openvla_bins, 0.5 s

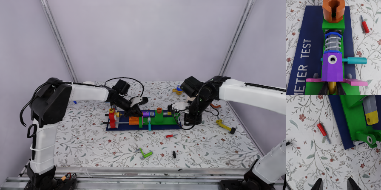R 211 125 655, -14 63 76, 28 -71 64, 33. L -14 109 771, 73 52 44, 2 64 -77, 9. Camera 660, -2 -77 -64

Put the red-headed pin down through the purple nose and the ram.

93 147 147 111 122 61 92 128 128 128 128 127 129 0
